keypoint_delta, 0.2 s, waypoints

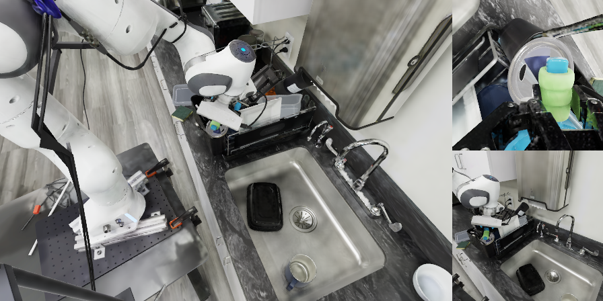R -33 641 623, -21 95 24, -91 -28 30, 36. Camera 841, 0 80 60, 100 0 0

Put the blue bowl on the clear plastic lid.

R500500500467490511533510489
